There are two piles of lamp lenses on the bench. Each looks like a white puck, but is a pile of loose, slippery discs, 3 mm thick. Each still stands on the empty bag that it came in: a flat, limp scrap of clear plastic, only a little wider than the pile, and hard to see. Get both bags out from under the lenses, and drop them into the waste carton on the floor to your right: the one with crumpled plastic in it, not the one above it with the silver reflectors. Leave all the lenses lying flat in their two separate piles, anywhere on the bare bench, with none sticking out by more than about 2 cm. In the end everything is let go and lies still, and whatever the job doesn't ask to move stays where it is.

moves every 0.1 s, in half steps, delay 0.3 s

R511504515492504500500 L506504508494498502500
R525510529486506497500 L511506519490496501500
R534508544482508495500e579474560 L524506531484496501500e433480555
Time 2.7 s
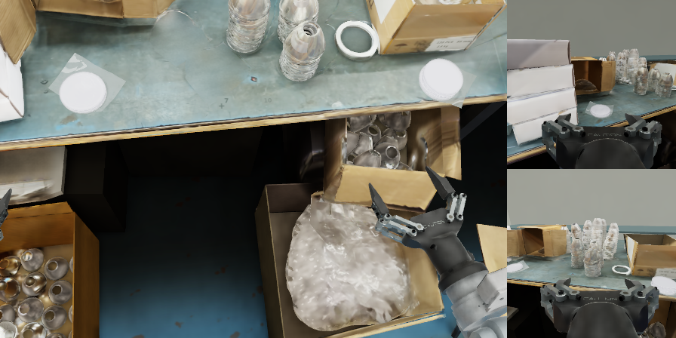C568 R572675319470525592595502531102e595682165 L415677313525527593597500475101e395673155

R539514552478510495500e613432566 L530512538478494503500e412470580
R539516552474510493500 L536512542476494507500
R541522550472510495500 L536512542476494505500
R543522550474510493500 L536514542474494503500e399414629
R547524551474510493500 L530518544474494505500e405386641
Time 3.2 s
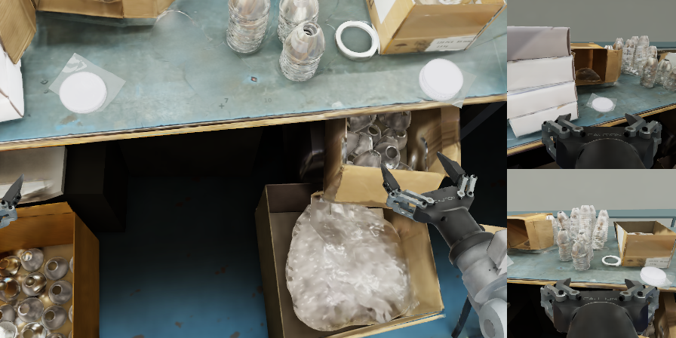C568 R579677329477540589597504523102e611674177 L418680320518541589598498481101e383669168

R545524550472510493500e564382587 L524518543474492507500
R549524553472512493500e549380593 L522522543472492509500
R549522553472512493500 L518524543470490508500e501504642
R549522551472512493500 L532526548468490504500e510498655
R551518555472514493500 L527526549466490506500e516474657
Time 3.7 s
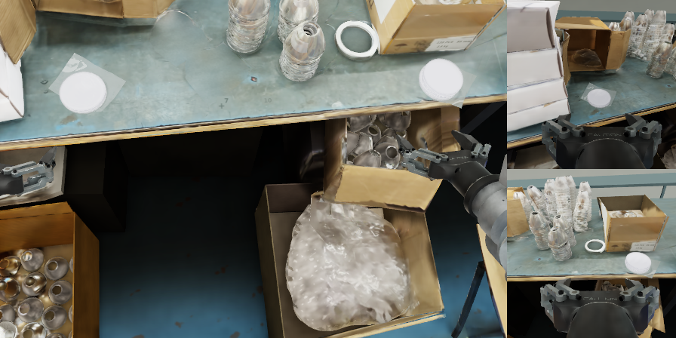C568 R589682341487560579599504513102e632645199 L427683331511560579599497488101e363651202

R551520555470514492500 L524528547464490508500e524466651
R551522553476512493500 L516526547472492507500e528472620
R552526549482508495500 L512522545480494505500
R548532547484506497500 L510528541484494501500
R547530551486506497500e460434580 L514526547488496499500
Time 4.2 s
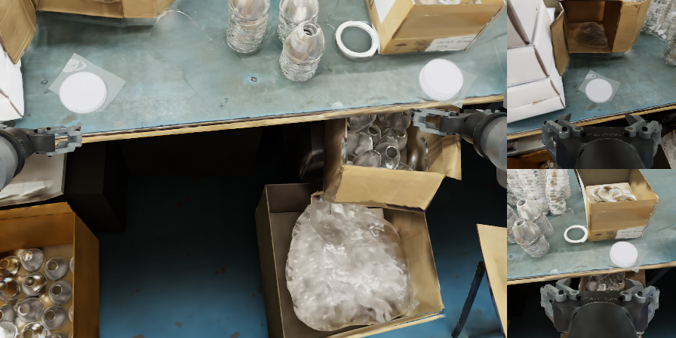C568 R599686354497579562600501503102e634614224 L433688341503579561600499497101e366648235

R545534550486506499500e452436584 L506532544486496501500e521470555
R550532549488506497500 L504532544486496501500e521462553
R537524530492504498500 L499522528492496500500
R527522523492504500500e461472550 L499520522492496500500
R521520525492502502500e453468558 L501518524492498500500e515474529
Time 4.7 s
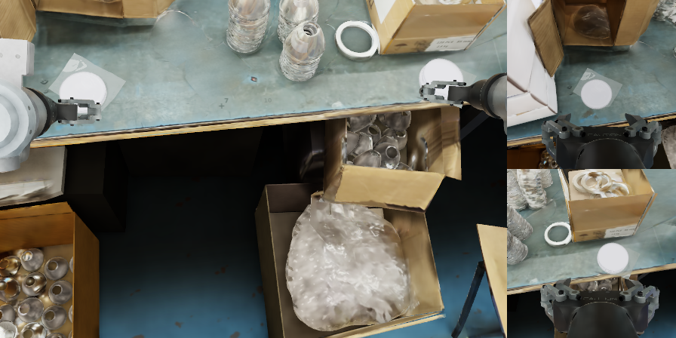C568 R608693367500586551600500499102e625597245 L437695352500587550600500500101e373644252

R529516528492502496500 L501518526492498500500e514466531
R529518520494504498500 L495514518494496502500
R517516515494502500500 L499512514494498500500
R513510513e462482538 L499508512
R507506514498502500500e456474538 L497506512496498500500e505466514
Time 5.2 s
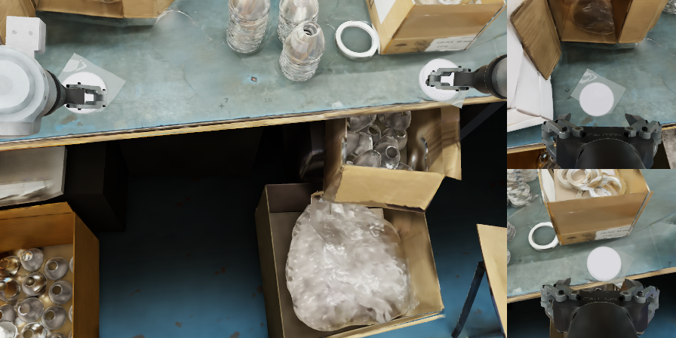C568 R614698374502589545600500497102e615592258 L437700358499590544600500503101e376638259

R517506511496502496500 L502508508e507460514
R515506511 L497506510
R512510509496500500500 L500510508496500500500
R508508508e466492530 L502506508e509472513
R506504506e471488523 L500502506e506472508
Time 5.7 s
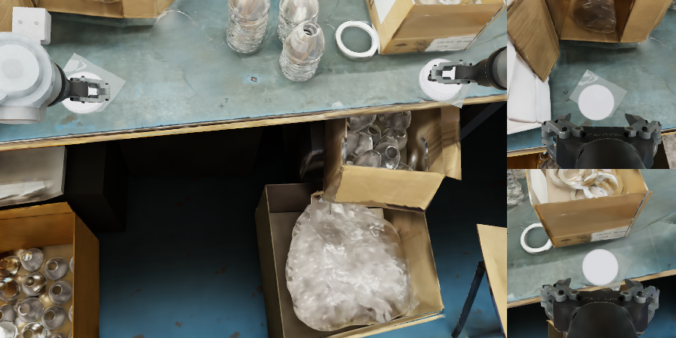C568 R616700377502590543600500495102e608590265 L438702360499591541600500504101e378632263

R508502500 L496500502
R506498500
R502496502
hold
hold
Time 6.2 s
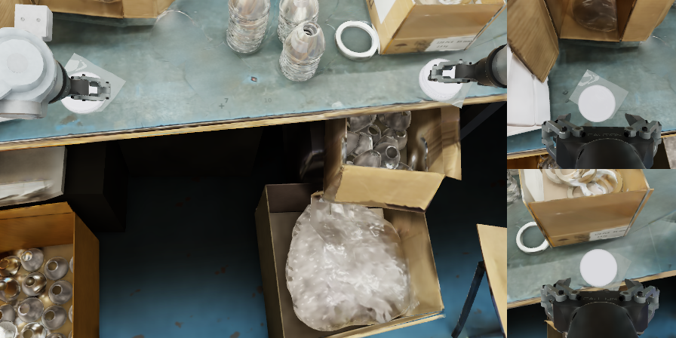C568 R617702378502591541600500496102e604590270 L437703361499592540600500504101e379629264

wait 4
R501516514 L497514514
R503532528 L496526530
R502548534 L494540532
R504550536e461542552 L492542532e521490523
R503546524e466532542 L493540518e515482517
R510542507 L489534509
R508540496 L494534500
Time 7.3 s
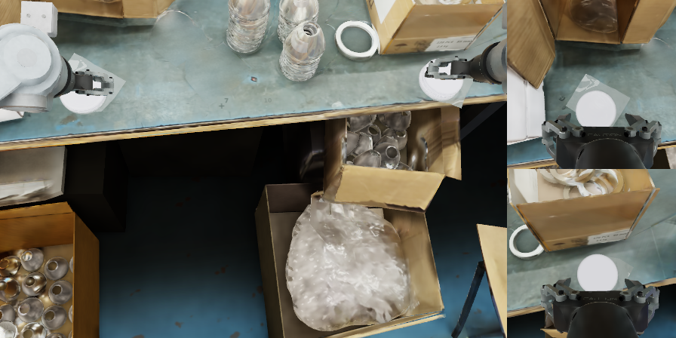C568 R618707384502591541600500495102e601595275 L438708367500592540600499503101e381630267

R500540496 L498536498
R498526498498500500468 L498522498498498502469e506490506
R496512500498500500468e489504509 L498510498498498502469e506486506
R496502502500500500476e490498505 L498498502500500502477
R498504498500500500487 L496506498500500500487
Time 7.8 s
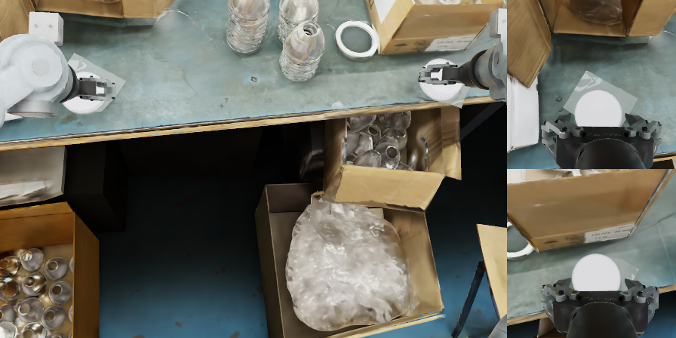C568 R619716386503591541600499495098e597600280 L437716368499592540600499504098e383630269

R500504498500500500487 L496504498500500500487
R500504498498500500487 L496504498500500500487
R498486498 L498486498
R498468498 L498468498
R500452502 L500452500
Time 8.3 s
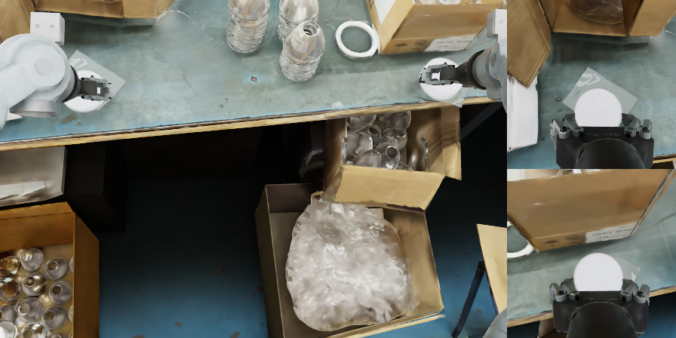C568 R619717386503591541600499495084e596600281 L437716369499592540600499504084e384627270

R502448504 L504446504e500456500
R500468502 L504466504e502464502
R500488502e488488503 L502486504
Re488494505 L504500498
L506496500
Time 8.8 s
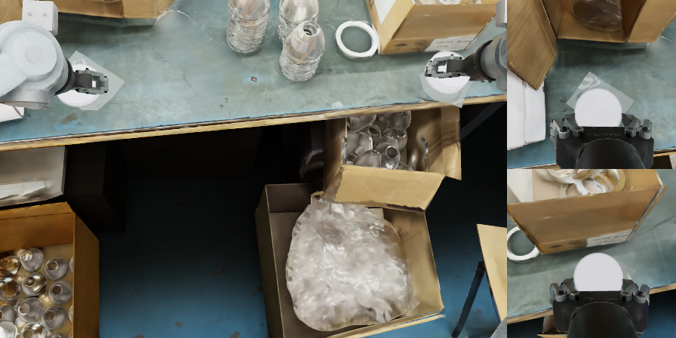C568 R618709386503591540600499495084e596596280 L436709368498592539600500505084e383623269

R500496502 L506496500
R500496502 L504498500
R500496502
hold
hold
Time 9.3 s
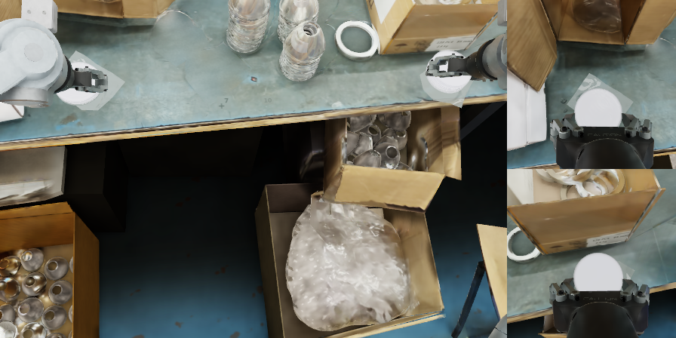C568 R619709385503592540600499495084e594595280 L437708368498592539600500504084e384622269

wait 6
R482500501 L520500503
R464502500 L540500504
R446502501 L558502505
R440502501 L558504505
R436502501 L562504505e540490534
R436502501 L562504505e542490534
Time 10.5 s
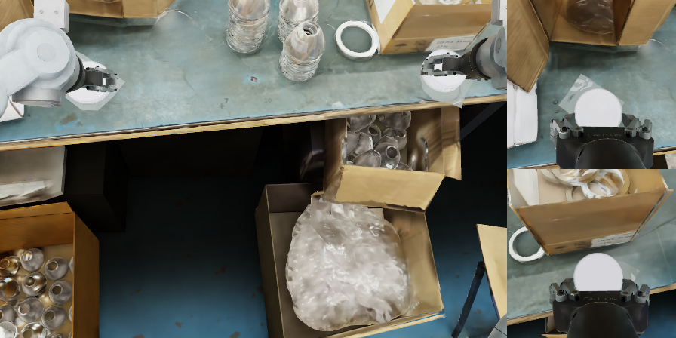C568 R615709386503591540600499494084e593593280 L443708369499592540600499504084e386621272

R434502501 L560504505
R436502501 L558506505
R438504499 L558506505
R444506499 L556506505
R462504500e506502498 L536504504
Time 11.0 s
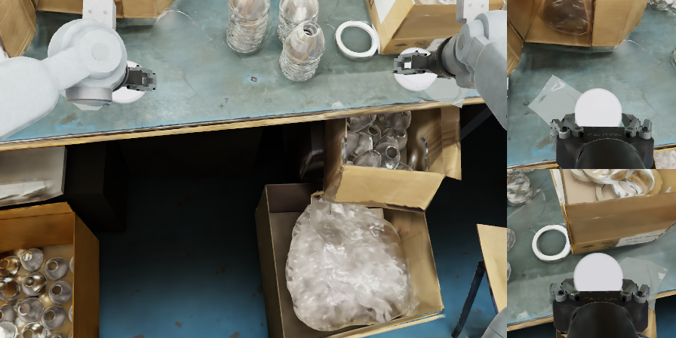C568 R600709386503591540600499494084e589590281 L459708370499592540600499504084e396620279

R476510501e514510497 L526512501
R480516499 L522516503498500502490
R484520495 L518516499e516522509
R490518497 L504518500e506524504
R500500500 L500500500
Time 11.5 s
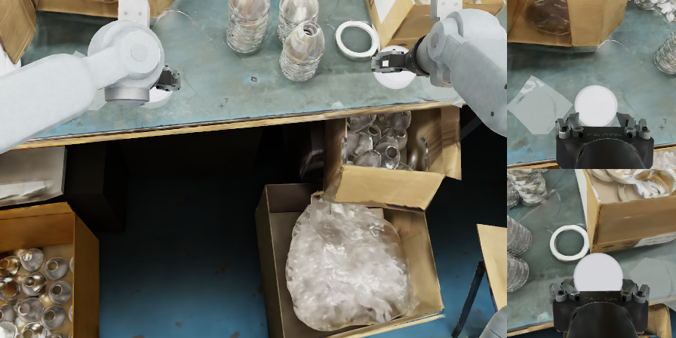C568 R590710386503591541600499495084e588589281 L470709371499592540600499504071e403621284

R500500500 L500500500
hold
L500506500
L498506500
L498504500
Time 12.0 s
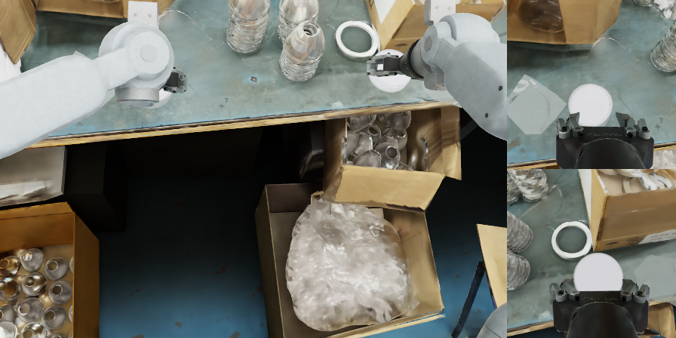C568 R589712386503591540600499495084e588590282 L472710371499592539600500504070e405624285

L498504498
L498504498
L498504498
L498504500
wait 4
R500508500 L495492518
R498516500 L490482536
R498520500 L485484555502498500494
R496518500 L485490567502498498494
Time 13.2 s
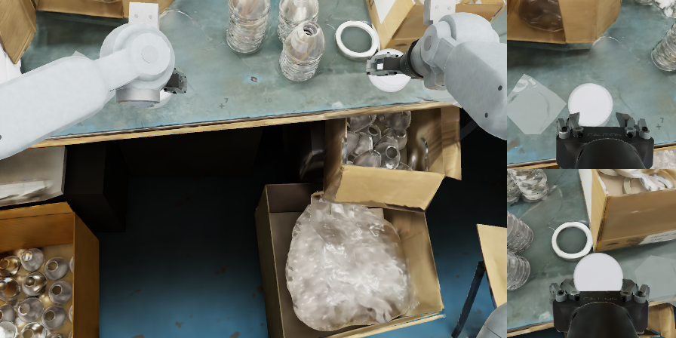C568 R589712386503591540600499495084e588590282 L472711372498592539600500504070e406624286

R496518500e516516499 L484498569500498498492
R496518500e518518497 L480502569500498500495
R496512500 L486512547
R498504500 L489524525
R500504498502500500519 L496530508
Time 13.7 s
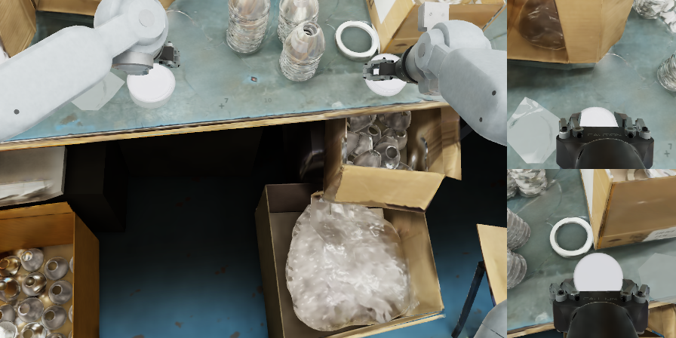C568 R589716386503591540600499495084e589593283 L469709385499592539600500503063e412624289

R500502498502500500519 L500524502
R500502496500500500515 L500514498e502490500
R500500500500500500505 L500510496e500484500
R500480500 L500500492
R500460500 L505500484
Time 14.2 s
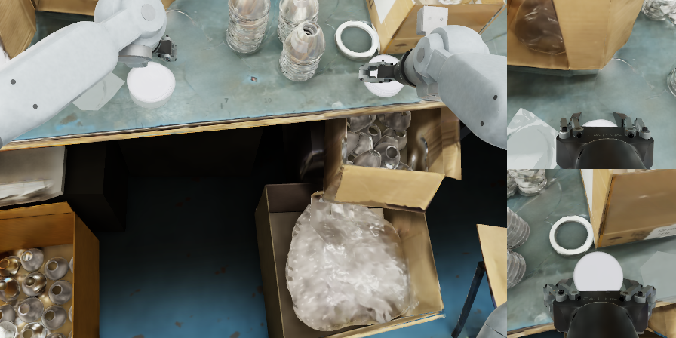C568 R588717386502591541600500495098e590594282 L468715390498592539600500504061e416627290

R504442502e515476479 L503502480
R510442499e517476477 L501500480
R530456498502502500494 L501500480
R550470497502502500494 L503500480
R569488490502502500489 L503500486e494484498
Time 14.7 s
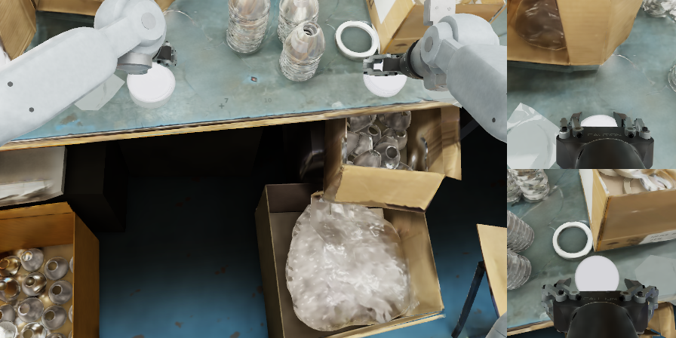C568 R589710386503591541600499495100e592591280 L468715388498592540600500504061e415625290

R575492492504502500492 L502500492e498484500
R572494494504504500488 L500500498500500500540
R574494494504504498492 L504500498500500498540
R572492494504502498488e508496492 L504500498500500498530
R574492494504504500492e504496494 L502500498500500500511
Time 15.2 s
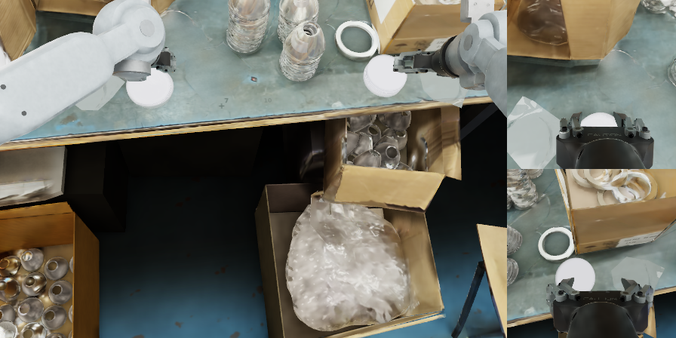C568 R602705384503591542600500494089e598589275 L467715385498592539600501504066e413623289

R576492494504504498488 L501500484
R572492496504502498492 L501500472
R546496496502502500495 L501498478
R538498496502502500492 L503498480
R538502494500502500492e496500504 L501498478
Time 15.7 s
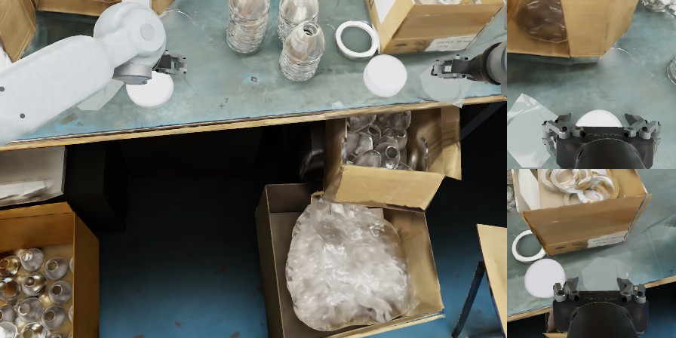C568 R619703382504589545600500492073e601590273 L468716383498592539600500504101e412623288

R544502492502502500494e494500506 L501498478
R534500496 L501498482
R528502493500502498495 L499498486
R524502497500502498495 L499500488
R520504495 L499498490
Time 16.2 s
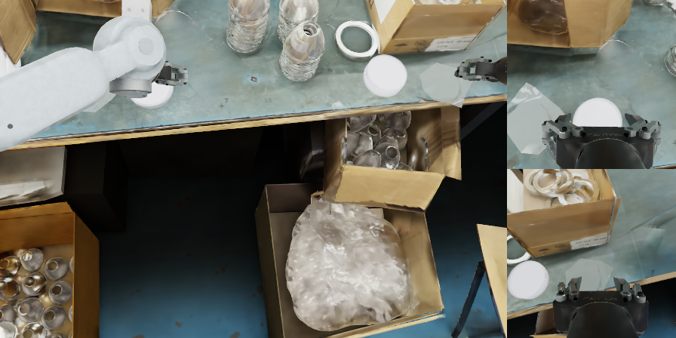C568 R629702382504588546600500491063e602591272 L468716378498592539600500504101e408622287

R518504495 L501498490
R518502495e490498507 L501498490
R518502495e487498509 L499498490
R518502495 L498498492
R512502497 L498498496
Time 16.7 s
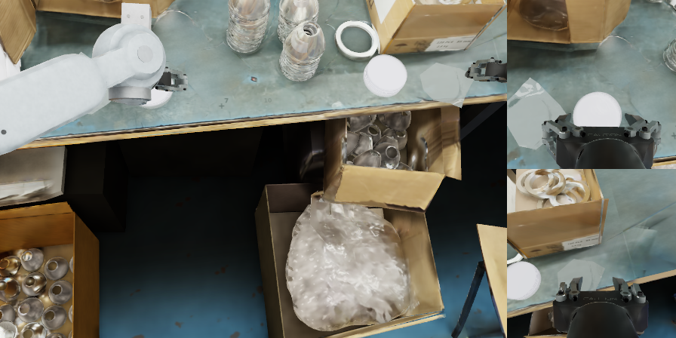C568 R633702381505588547600500490059e602591272 L469716375498592539600500504101e407622286

R506504498
R504504498
R502504498
R502502498
R502504498
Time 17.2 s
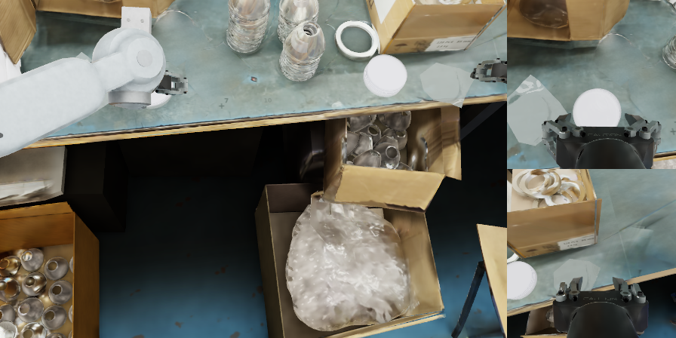C568 R636702381505588547600499490059e601591273 L469716373498592539600500504101e406621286

R502502498
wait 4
R497512514
R497526526
R490538538
R492540544
R494538534 L500502500
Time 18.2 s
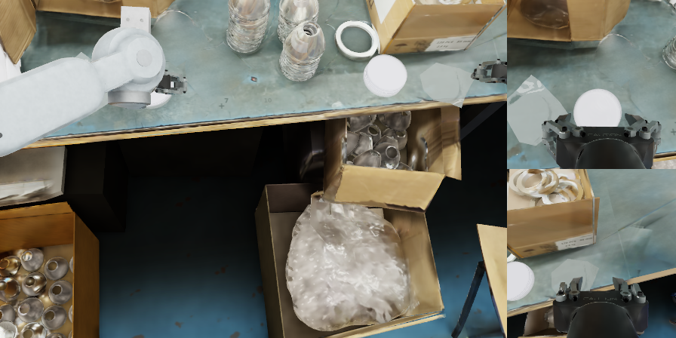C568 R636704382505588547599499490059e601594275 L468716373498592539600500504101e406621285

R497534522 L500506502
R497532510 L500508502
R496532506 L502508502
R496518502502500502460 L502506502500500500469
R494506504502500502460 L502504502500500500469
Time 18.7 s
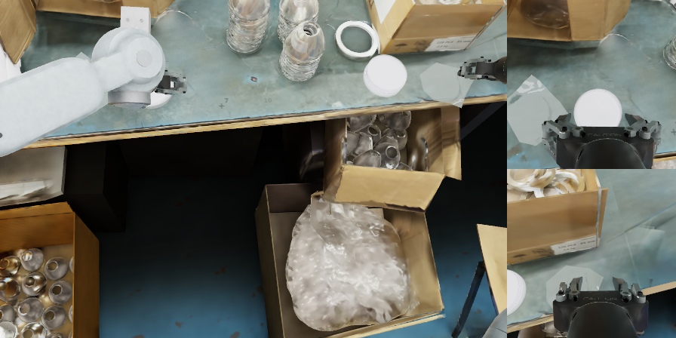C568 R636713389506588546599499490059e598604281 L468716373498592539600500504101e406621285

R496502500500500500460 L500504500500500498477
R498504498498500500470 L502504500500502498487
R496504498498500500482 L500504500500502500487
R496504498500500500492 L502504498500500500487
R496504498500500500492 L502504498
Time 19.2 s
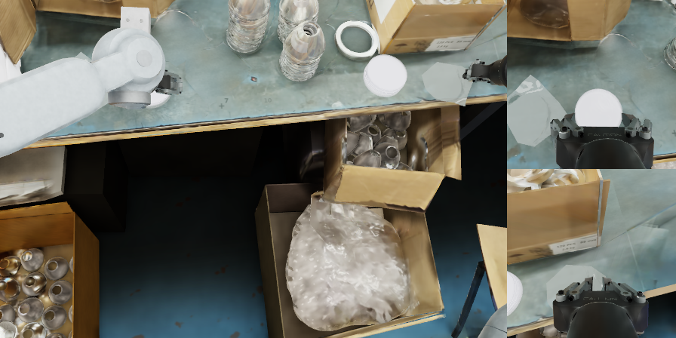C568 R635715390505588548599499490014e598607282 L468716374498592540600500504084e406622286

R496504496498500502492
R498486496 L500496498
R500468498 L500490498
R500448502 L502482498
R504432506 L502478500
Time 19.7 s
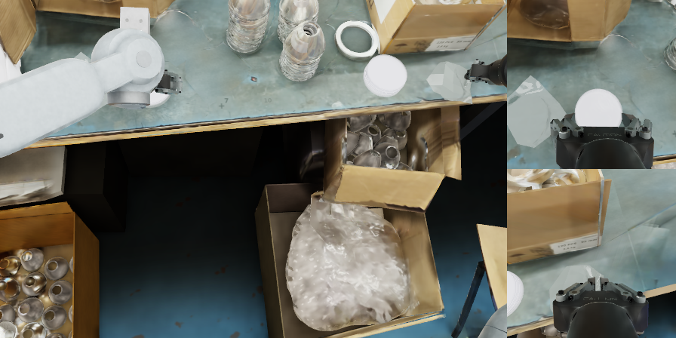C568 R635715390505588547599500490009e597606282 L468716374498592540600500504084e406622285

R504430504 L500472504
R504434500 L500472504
R504456500 L500478506e496504498
R502462494e490466491 L500482506e496506498
R501466486e491460489 L500486504
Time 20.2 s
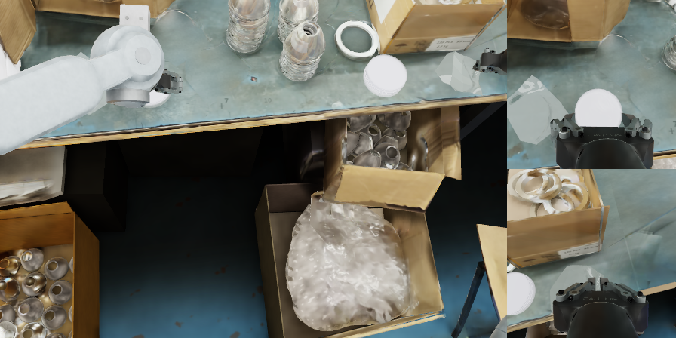C568 R634704389505589546600500490009e597599280 L468714373498592539600500504084e405621285

R501460490 L498484504
R498468494 L500484504
R500476494 L500484504
R502478494 L500488504
R502478494 L500490504
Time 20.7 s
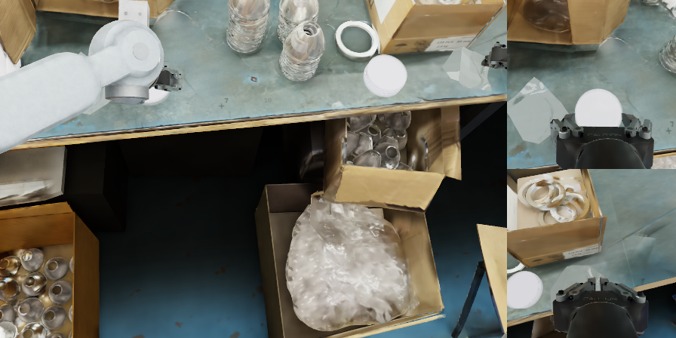C568 R633697386504589546599500490009e597592277 L468712373498592539600500504084e405621285

R502480494e490478493 L500490504
R502480494e488478495 L500490504
R502482496 L500492504
R502484502 L500496502
R504488504
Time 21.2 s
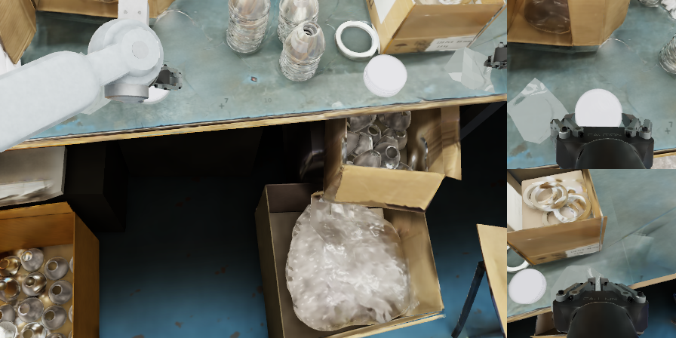C568 R633694383504589546599500490009e596588275 L468711373498592539600500504084e404621285

R504490504
R504490504
R504490506
R506490506
R504492504
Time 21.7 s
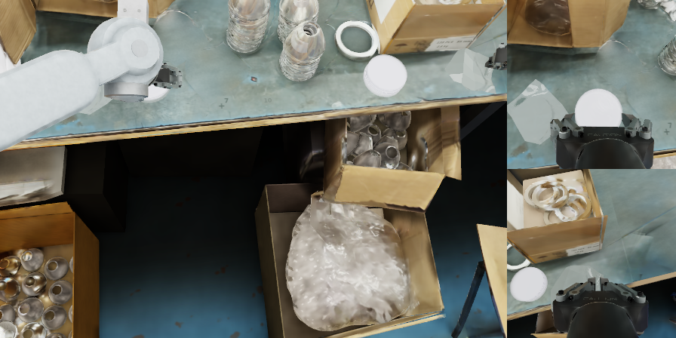C568 R632693383504589546599500490009e595586275 L468710373498592540600500504084e404620285

R502494502
hold
hold
hold
R493498480 L516502501
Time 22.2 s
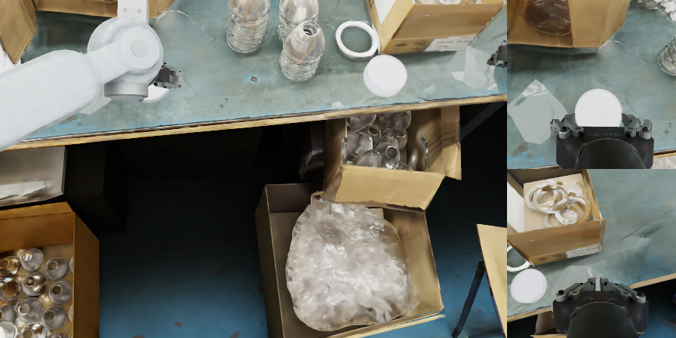C568 R633692383505588547599500490009e596585274 L468710374498592540600500504084e405620285

R486498459 L530502500
R479498441498502500492 L540506500
R476500431 L536512500
R472500430496500502492 L526520499
R474504429496502504492 L514526499e510532507
R474510431496502502492 L504530500e504534502
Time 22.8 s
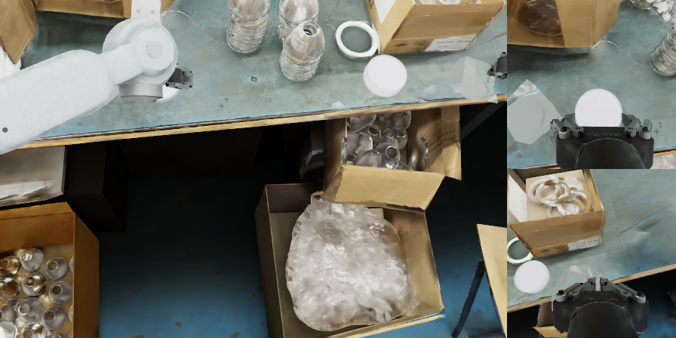C568 R631691375506588547599499489009e596579269 L474710374499592540600500504084e408621287

R474518431 L502530498
R473526435496500502492 L500516502
R477532435 L502508500
R479538439496500502492 L500504502500500500518
R479544439494502502492 L500506500500500500518
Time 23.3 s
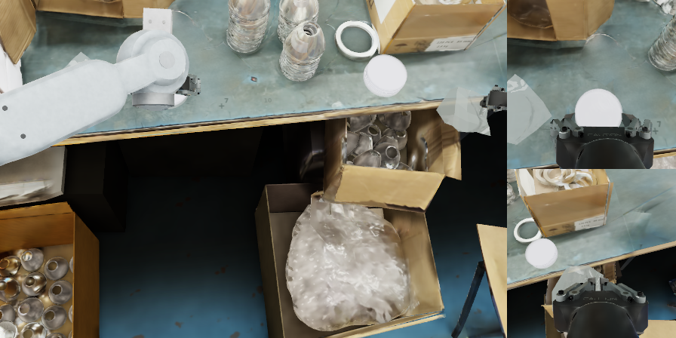C568 R625693359506589545599499488009e598569259 L477716373498592540600500504084e410626288

R481546443 L500506500500500500515
R479548447e525510481 L500504500500502500505
R481550445496500502492e529514481 L500486500
R477550449496500502492 L498468498
R480546453496500502492 L492452496
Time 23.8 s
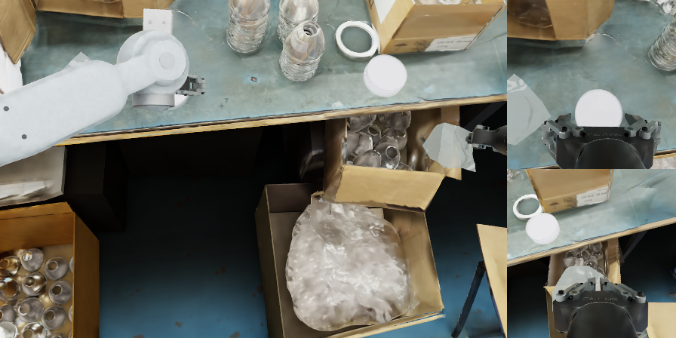C568 R621702345506590542599499487009e600568254 L477716374499592540600500504100e410626288

R481552447 L488448491
R485556447496502500492 L471456478504502500500e455496478
R483560449494502502492 L458464468506504500500e440502467
R482562453494502502492e526530503 L454474460506504500500
R484562457e528536503 L458472460506504500500
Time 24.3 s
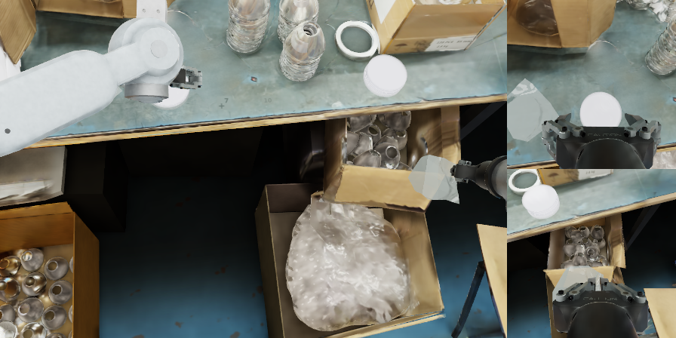C568 R617714333506591540599500486009e605571252 L474707372498591540600500504100e406622286

R478564463496500502492 L458468464506504500500
R480564465 L454468464506504500500
R484566469 L454470464508504500500
R483568471496500502492 L454470462508504498500
R485570475 L458470462506504498500
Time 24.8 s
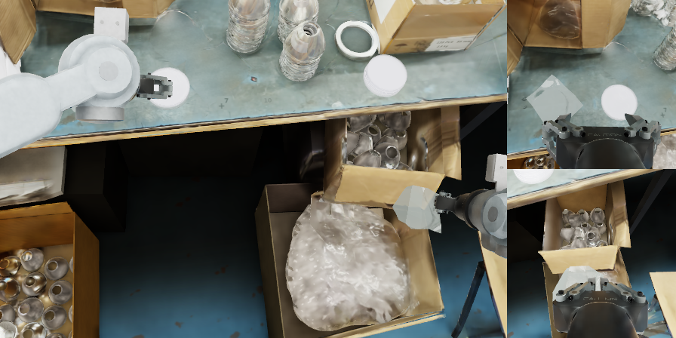C568 R614729323507593537599499485009e610578254 L462700363499589545600500502100e391621276

R489568479e525558513 L456468464506504500500
R491570482e525562511 L458468464506506500500
R489570485498502502492 L456470462506506498500
R491570489 L456468464508504498500
R493572490 L456468464508504500500
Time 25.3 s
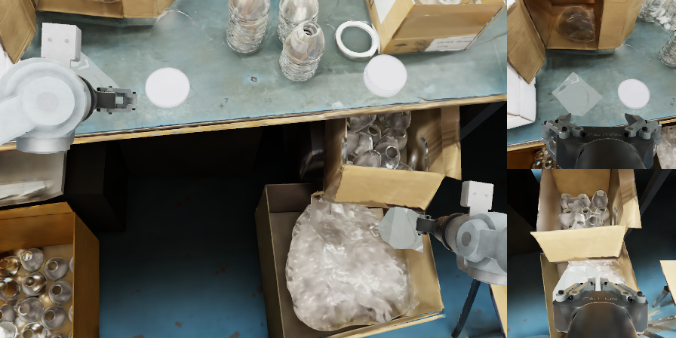C568 R611745316506593536599499485009e614590259 L449693355500587550600500499100e378619262

R494574492 L458470462506504500500
R496572494 L456470464506504500500e466490430
R496572498498500500492e501566518 L456468464508504500500e468492426
R494572498e499568518 L454472462506504500500
R494572498 L460478464504504500500
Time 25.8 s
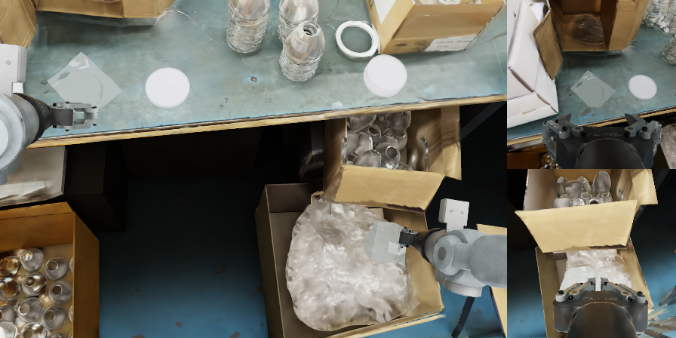C568 R609763314506593535599500484009e615605265 L437686346502584555600500496100e367619245

R496572498 L463478472506502500500
R494572500498500500492 L481484485
R496572500 L496492494
R494572500 L504496498
R496570498
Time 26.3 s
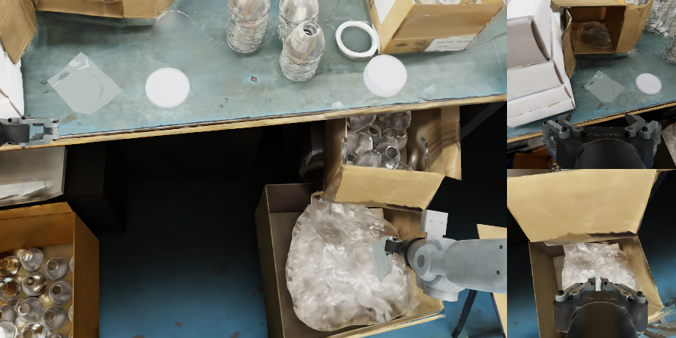C568 R607780314506594534599500483009e613621271 L426680338503581559600500494100e361619229

R498544498 Le500486496
R498536500498500500492 Le500484496
R498538504
R494540500
R498532498
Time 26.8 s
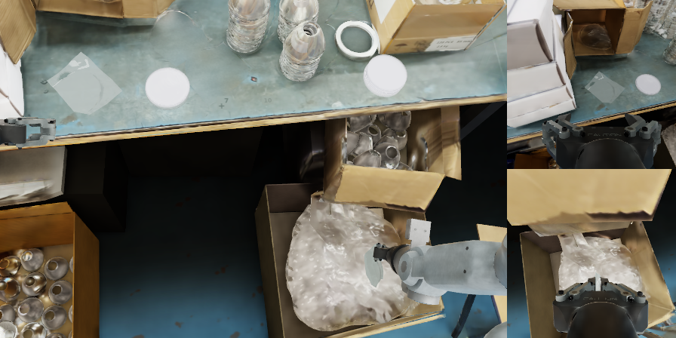C568 R607795313506594533599499483009e608635275 L426679338503580559600501494100e361618228

R496526498
R496520500
R498518500 Le502484498
R498516502 Le502482498
R496518500
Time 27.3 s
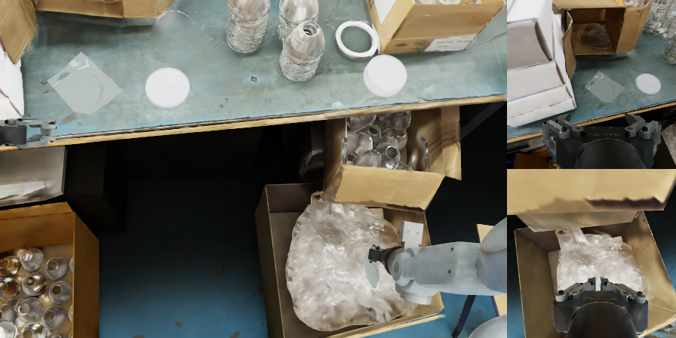C568 R606803313506594533599499483009e605642276 L426679337503581559600501494100e361618228

R496518500e486516507
R496514500e486512507
R500508500
R502504496
R502502496
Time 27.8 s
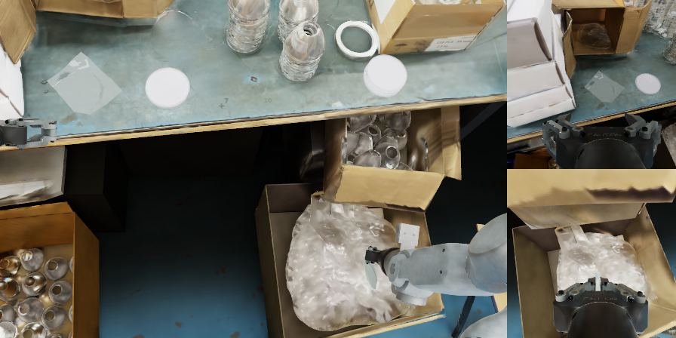C568 R605806314506594533599500483009e603646277 L426679337503581559600501494100e361616228

R500502496
hold
hold
hold
hold
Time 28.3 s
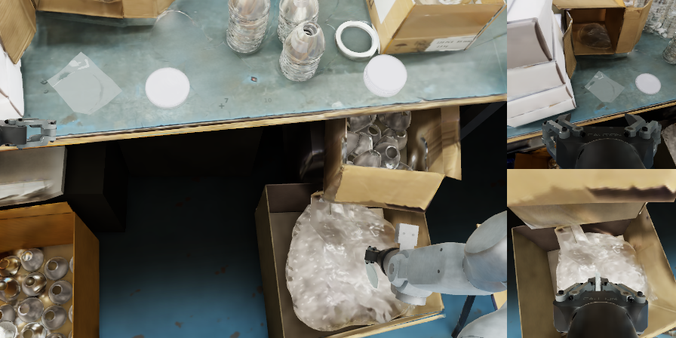C568 R605807314506594533599500483008e603646277 L426679337503581559600501494100e361615228

hold
hold
hold
hold
hold
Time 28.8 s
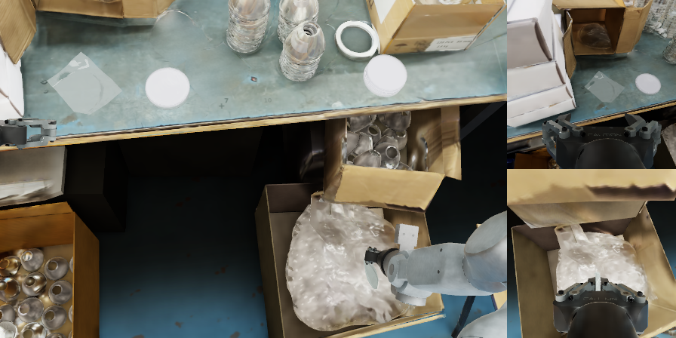C568 R605807313506594533599500483008e603646277 L426679337503581559600501494100e361615228

hold
hold
hold
hold
hold
